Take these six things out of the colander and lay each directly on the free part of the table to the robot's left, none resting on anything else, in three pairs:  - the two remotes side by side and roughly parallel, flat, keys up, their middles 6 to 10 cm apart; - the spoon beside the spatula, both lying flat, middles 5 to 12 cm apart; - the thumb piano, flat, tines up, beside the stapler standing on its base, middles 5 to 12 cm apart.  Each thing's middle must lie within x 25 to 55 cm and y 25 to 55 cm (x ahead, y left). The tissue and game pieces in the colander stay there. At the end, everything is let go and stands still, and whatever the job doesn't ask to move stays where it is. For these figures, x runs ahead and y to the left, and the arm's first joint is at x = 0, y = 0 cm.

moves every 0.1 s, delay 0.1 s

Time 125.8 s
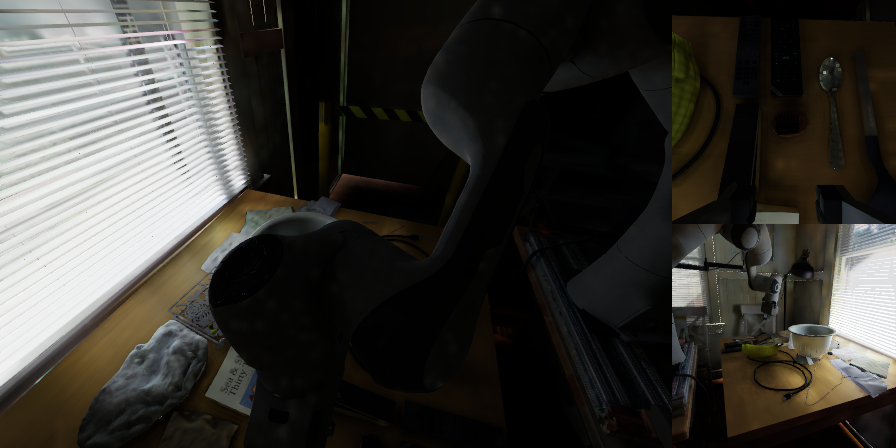C540 R501613282525597494474500403033e575505343

R498499501
hold
hold
hold
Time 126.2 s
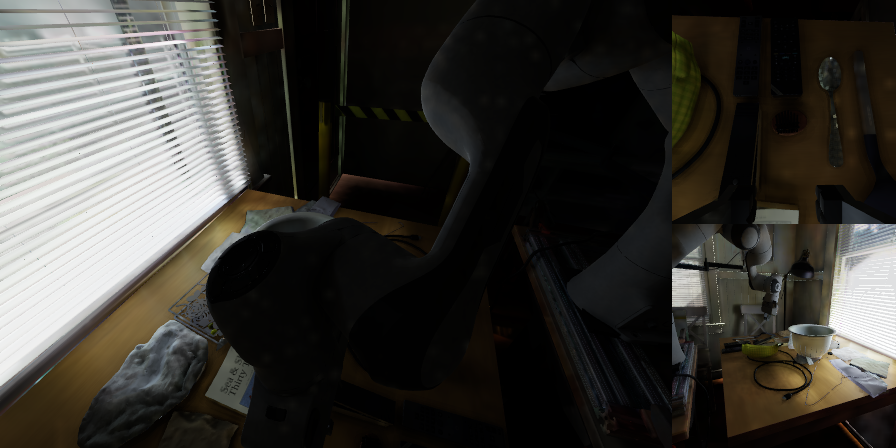C540 R500613282525597494474500403033e575505343

hold
hold
hold
hold
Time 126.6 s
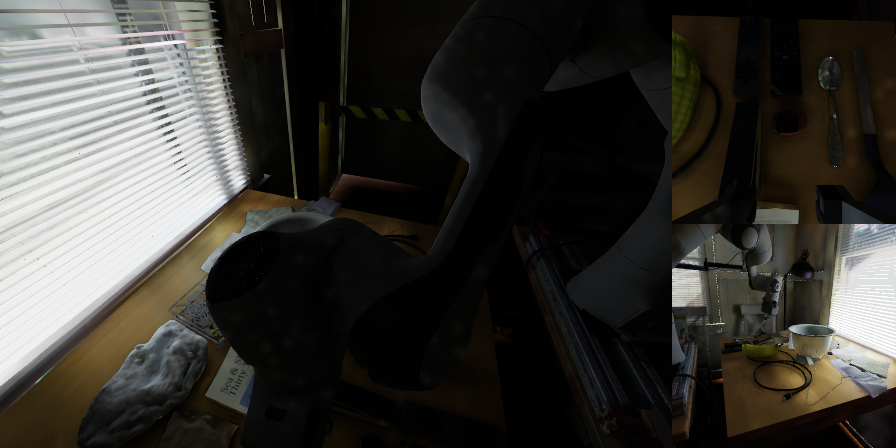C540 R500613282525597494474500403033e575505343

hold
hold
hold
hold
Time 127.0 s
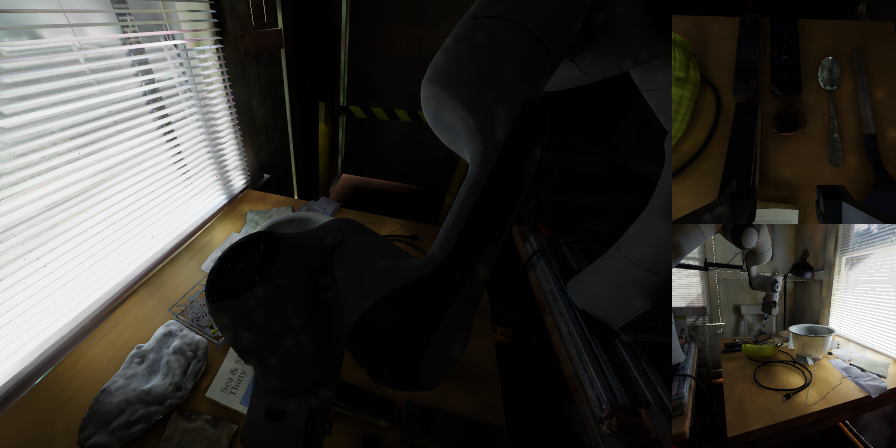C540 R500613282525597494474500403033e575505343

hold
hold
hold
hold
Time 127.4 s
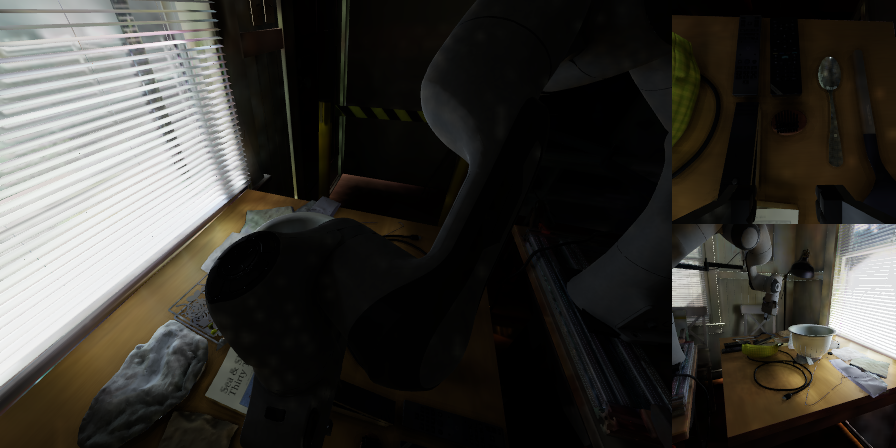C540 R500613282525597494474500403033e575505343

hold
hold
hold
hold
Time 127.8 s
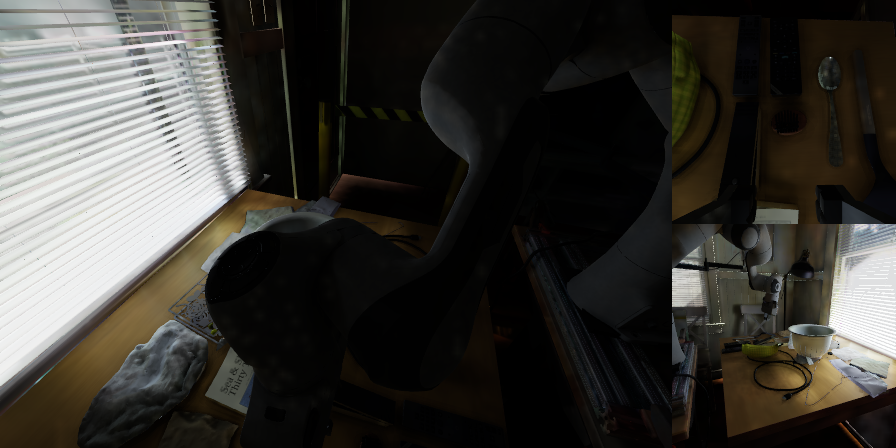C540 R500613282525597494474500403033e575505343

done
